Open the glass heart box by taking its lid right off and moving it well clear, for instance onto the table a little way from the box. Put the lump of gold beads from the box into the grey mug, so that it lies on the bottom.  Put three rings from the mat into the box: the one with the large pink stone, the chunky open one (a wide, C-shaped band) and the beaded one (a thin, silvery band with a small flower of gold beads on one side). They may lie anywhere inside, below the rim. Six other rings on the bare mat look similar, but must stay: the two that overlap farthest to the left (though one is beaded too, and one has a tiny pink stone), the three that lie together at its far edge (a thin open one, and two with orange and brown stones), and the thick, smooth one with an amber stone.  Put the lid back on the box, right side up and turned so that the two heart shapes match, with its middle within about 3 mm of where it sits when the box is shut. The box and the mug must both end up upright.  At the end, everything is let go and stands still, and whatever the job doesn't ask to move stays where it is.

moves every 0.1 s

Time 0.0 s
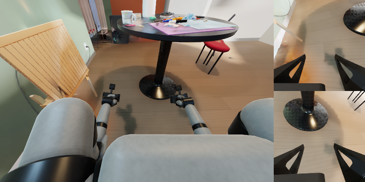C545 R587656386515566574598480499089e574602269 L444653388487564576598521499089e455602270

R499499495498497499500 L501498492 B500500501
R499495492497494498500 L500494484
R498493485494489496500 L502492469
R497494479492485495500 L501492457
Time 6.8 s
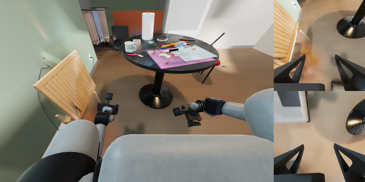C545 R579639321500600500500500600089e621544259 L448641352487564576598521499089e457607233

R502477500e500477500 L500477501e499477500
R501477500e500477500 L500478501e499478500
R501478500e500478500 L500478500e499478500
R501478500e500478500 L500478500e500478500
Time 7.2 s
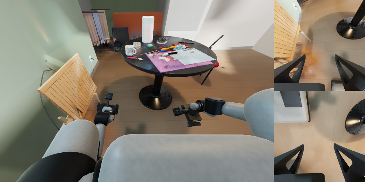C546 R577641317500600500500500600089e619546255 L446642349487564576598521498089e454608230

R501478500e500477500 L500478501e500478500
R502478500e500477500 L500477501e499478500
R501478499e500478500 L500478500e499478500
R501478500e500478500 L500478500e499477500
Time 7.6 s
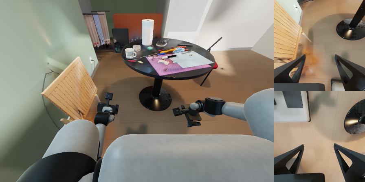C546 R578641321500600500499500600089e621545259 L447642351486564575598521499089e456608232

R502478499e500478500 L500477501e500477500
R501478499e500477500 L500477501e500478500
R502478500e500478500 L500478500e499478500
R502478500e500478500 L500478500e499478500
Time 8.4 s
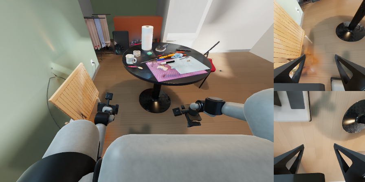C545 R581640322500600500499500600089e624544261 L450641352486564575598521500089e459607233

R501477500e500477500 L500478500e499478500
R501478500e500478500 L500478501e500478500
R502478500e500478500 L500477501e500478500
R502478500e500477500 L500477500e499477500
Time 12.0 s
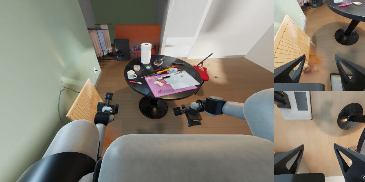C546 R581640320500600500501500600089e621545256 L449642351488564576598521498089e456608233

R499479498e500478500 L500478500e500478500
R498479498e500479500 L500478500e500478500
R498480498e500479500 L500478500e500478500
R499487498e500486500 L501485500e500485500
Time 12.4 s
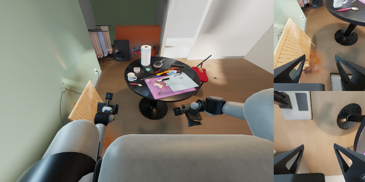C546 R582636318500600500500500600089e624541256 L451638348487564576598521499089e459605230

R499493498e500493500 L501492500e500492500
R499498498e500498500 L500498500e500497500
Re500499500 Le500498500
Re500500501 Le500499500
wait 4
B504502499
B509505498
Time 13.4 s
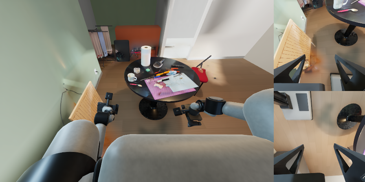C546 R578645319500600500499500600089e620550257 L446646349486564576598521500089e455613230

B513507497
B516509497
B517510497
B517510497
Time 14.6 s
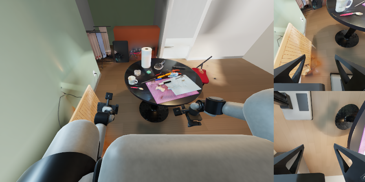C546 R583644324500600500499500600089e625548262 L451645353486564575598521500089e461611235

B517509497
B517509496
B517510496
B517510497
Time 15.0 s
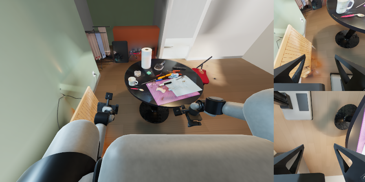C546 R579643321500600500500500600089e621548259 L448645351486564575598521499089e457611232

B517510497
B517510497
B516510497
B516510496
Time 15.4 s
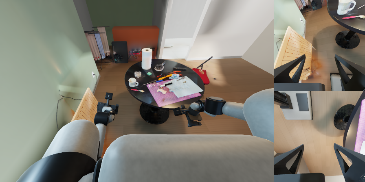C546 R580645319500600500500500600089e621549257 L448646349486564576598521499089e457612231

B517510496
B517510496
B517510497
B517510497
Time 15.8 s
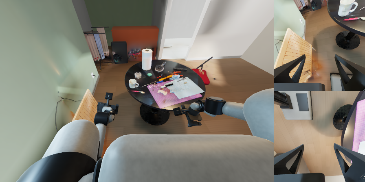C546 R579643320500600500501500600089e620547257 L448644352487564576598521498089e455611233

B517510497
B517510497
B517510497
B517510496
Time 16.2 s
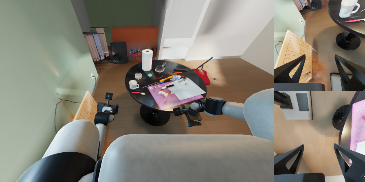C545 R579637323500600500499500600089e622541261 L447638352486564575598521500089e457604233

B517510496
B517510496
B517510497
B517510497
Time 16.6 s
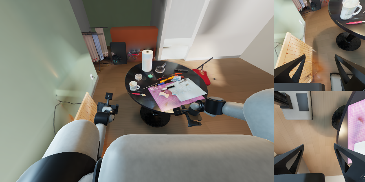C545 R579643323500600500499500600089e622547261 L447644351485564575598521501089e457610233

B517510497
B517509496
B517509497
B517509497
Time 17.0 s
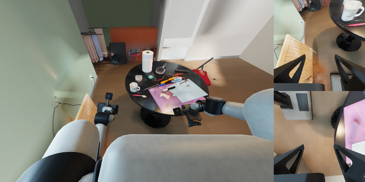C545 R579637323500600500500500600089e621542260 L448639353487564576598521499089e456605234

B517510497
B517510496
B517510496
B517510496
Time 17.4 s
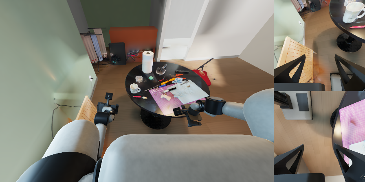C545 R581642325500600500500500600089e622546262 L449643356487564576598521499089e458609237

B516510497
B516510497
B516510497
B517510497
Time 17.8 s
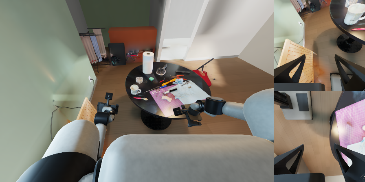C546 R574638320500600500501500600089e615543257 L443640352487564576598521498089e450606233

B517510497
B517510496
B517510496
B517510497
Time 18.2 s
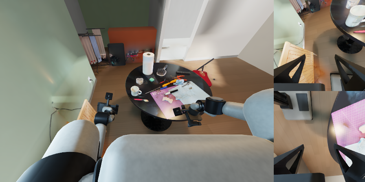C546 R579641323500600500500500600089e621546261 L447642354486564575598521499089e456609235

B517510497
B517510497
B517510496
B517510496
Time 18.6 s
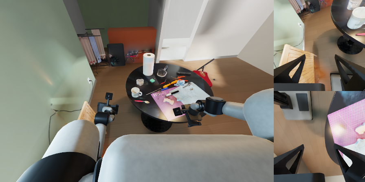C545 R578639322500600500500500600089e620544259 L447640353487564576598521499089e455607234

B517510497
B517510497
B517510497
B517510496
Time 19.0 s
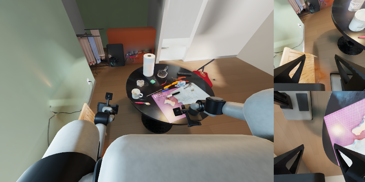C546 R579642323500600500499500600089e622546261 L447643352486564575598521500089e457609233

B517510496
B517510496
B517510497
B516509497
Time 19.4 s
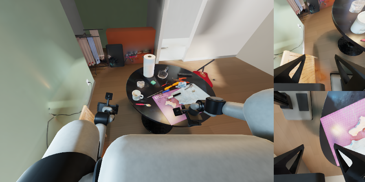C546 R576644317500600500500500600089e618548255 L444645347486564575598521500089e453611228

B516509497
B516509497
B517510497
B517510496
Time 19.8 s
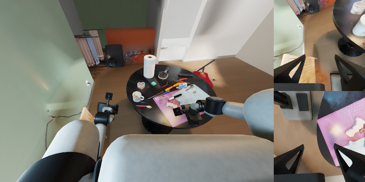C546 R580637321500600500499500600089e623542259 L449638350486564575598521500089e458605232

B517510496
B517510497
B517510497
B517510497
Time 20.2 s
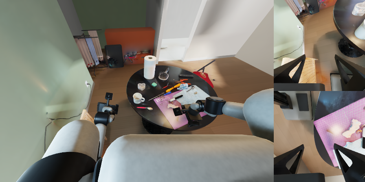C546 R579640318500600500500500600089e621544256 L448641349487564576598521499089e456607230

B517510497
B517510496
B517510496
B517510496
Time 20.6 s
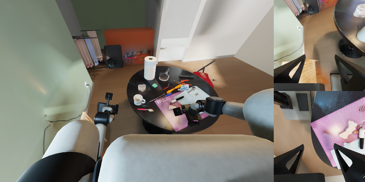C546 R576640322500600500499500600089e618544260 L444641351486564575598521500089e454608232

B517510497
B517510497
B517510497
B516510497
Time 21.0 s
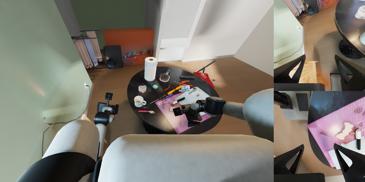C546 R579642321500600500500500600089e621546258 L448643351486564575598521499089e456609232

B516510497
B516510496
B517510496
B517510497
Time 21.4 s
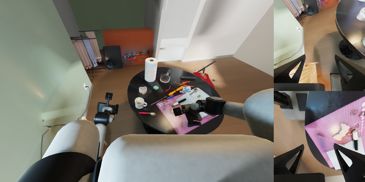C545 R579639325500600500498500600089e622544263 L447641353485564575598521501089e458607234

B517510497
B517510497
B517510496
B517510496
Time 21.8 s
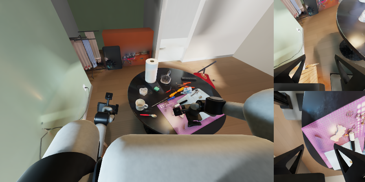C546 R580640320500600500500500600089e621544257 L448641350486564575598521499089e457608231

B517510497
B517510497
B517510497
B517510496
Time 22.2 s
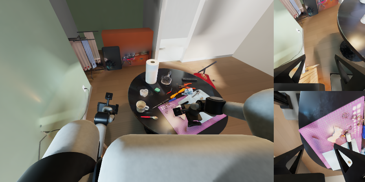C546 R579641321500600500500500600089e621546259 L448642352487564576598521499089e456609234

B516510496
B516510497
B516510497
B517510497
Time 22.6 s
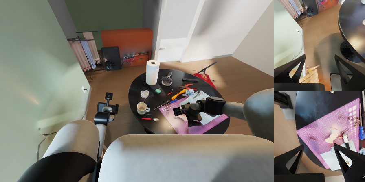C545 R577641319500600500500500600089e619545257 L446642349486564575598521499089e455608231

B517510497
B517510496
B517510496
B517510496
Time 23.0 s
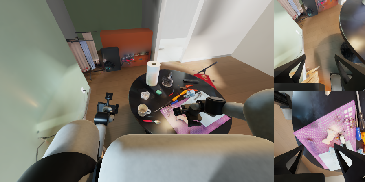C546 R580643320500600500499500600089e622547258 L448644349486564575598521500089e458610230

B517510497
B517510497
B517510497
B517509497
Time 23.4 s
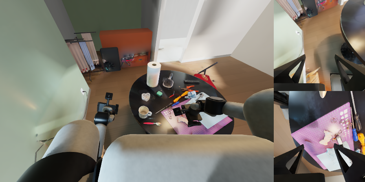C546 R579642319500600500500500600089e621546257 L447643350487564576598521499089e456609231

B516509496
B516510496
B516510497
B517510497
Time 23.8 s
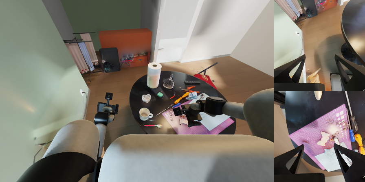C545 R580641321500600500500500600089e622545259 L449642352486564576598521499089e457608233

B517510497
B517510497
B517510497
B517510496
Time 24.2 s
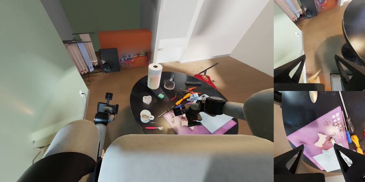C546 R583637322500600500499500600089e625542260 L451639351486564575598521500089e460605233

B517510496
B517510496
B517510497
B516510497
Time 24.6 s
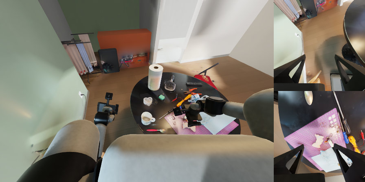C546 R582645319500600500499500600089e625550257 L451646348486564575598521500089e460613230

B516510497
B516510497
B517510497
B517510496
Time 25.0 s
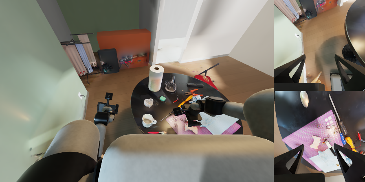C546 R579642321500600500500500600089e621547259 L448644352487564576598521499089e456610233

B517510496
B517510497
B517510497
B517510497
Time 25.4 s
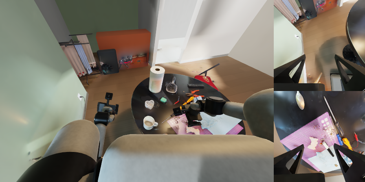C545 R580640324500600500499500600089e623544262 L448641353486564575598521500089e458607234

B512507498
B508505499
hold
hold
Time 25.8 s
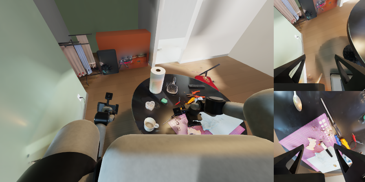C545 R580638321500600500499500600089e622543259 L448639350486564575598521500089e458605232

hold
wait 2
R492499507500497500500
R484500512500493500500
R468501523500487501500
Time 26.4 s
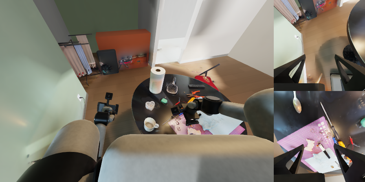C545 R576638324501600499492501600089e621547261 L448639350486564575598521500089e458605232

R459501531500483501500
R448501537500479502500e476532532
R444500541500477501500e470528538
R443498545501476501500
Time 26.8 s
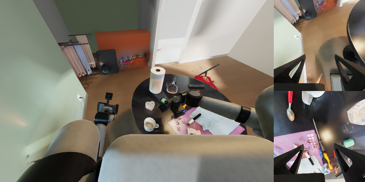C545 R557640338501600498463502593089e611560273 L448639350486564575598521500089e458605231

R441497546501476501500
R442499543500477501500
R441499542500477501500
R446499538501478501500e453499540
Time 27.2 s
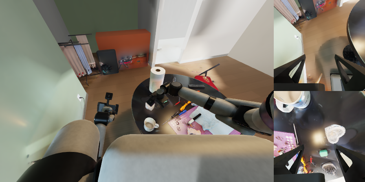C545 R537642355501600497435502576089e595568288 L448639350486564575598521500089e458605231

R450499534501479501500e453493537
R467506523501487501500
R480514513501495501500
R492516504
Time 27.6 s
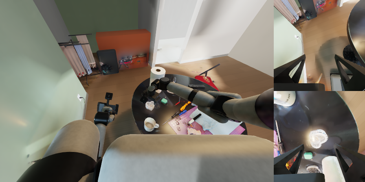C545 R525644363500600499424501565089e582567297 L448639350486564575598521500089e458605232

R498513500
R498507501
R497506501
R499504501
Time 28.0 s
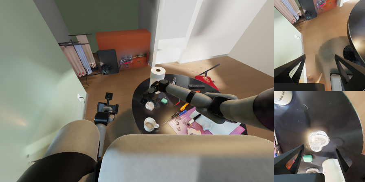C545 R526649363501600498424502565089e580569297 L448639350486564575598521500089e458605232

hold
hold
R499499502
R499499502
hold
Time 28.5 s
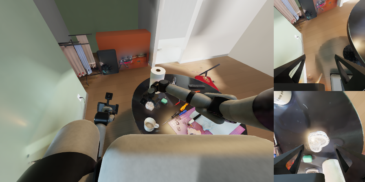C545 R525649363501600498424501565089e580569297 L448639350486564575598521500089e458605232

hold
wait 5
R500503499
R499506498501501500500
R499510497
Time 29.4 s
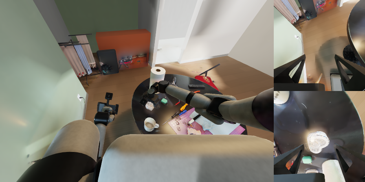C545 R525651363500600500424500566089e579570296 L448639350486564575598521500089e458605232

R499513498
R500512499
R499511498
R499505499
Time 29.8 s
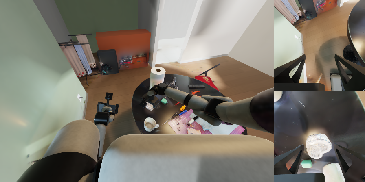C545 R525656363501600499425501566089e578571296 L448639350486564575598521500089e458605232

hold
R499498500500501500475
R499498500500500500475
R499498500500500500487
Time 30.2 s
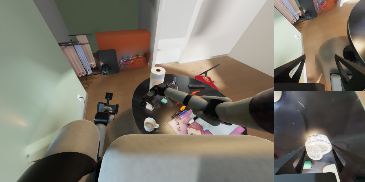C545 R525656363500600499425501566069e577571296 L448639350486564575598521500089e458605232

R500498500500500500495
R500498500500500500495
R500499500500500500495
R501499500500500500505
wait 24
R501497501
R503496502
R504494502
R503492501
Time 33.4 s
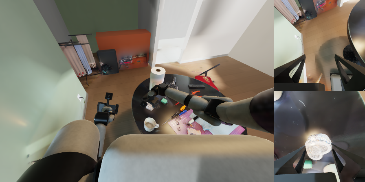C545 R526656363500600499425501566069e578571296 L448639350486564575598521500089e458605232

R500485499
R498479498
R517484492
R537494483
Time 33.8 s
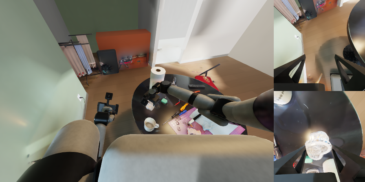C545 R529649362499600501424498565069e584569294 L448639350486564575598521500089e458605232

R558504477
R564506475
R554509475
R543512479
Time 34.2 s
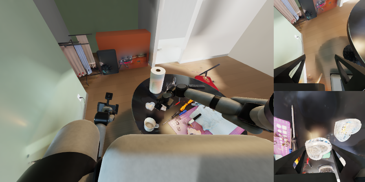C545 R552651354501600501426500567069e599564286 L448639350486564575598521500089e458605232

R522519486
R506524492
R497519496
R494512498
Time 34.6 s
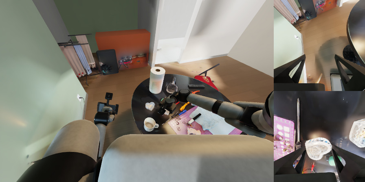C545 R557659350501600499426501567069e600566284 L448639350486564575598521500089e458605232

R495508500
R497506501
R498503501
R497500501
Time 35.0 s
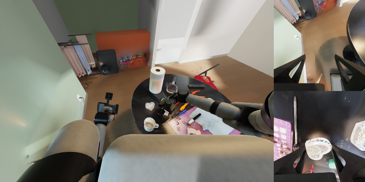C545 R556662351501600499425501566069e599567285 L448639350486564575598521500089e458605232

R497499501500500500515
R497498502500500500515
R498498501500500500511
R499499501
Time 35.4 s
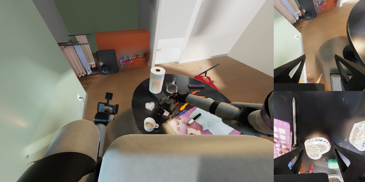C545 R555662351500600499425501566083e598567285 L448639350486564575598521500089e458605232

hold
hold
hold
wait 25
R500489500
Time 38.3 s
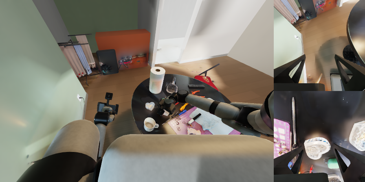C545 R555662351500600499425501566083e599567285 L448639350486564575598521500089e458605232

R500480500
R496467501
R495459504
R472468513500500500460
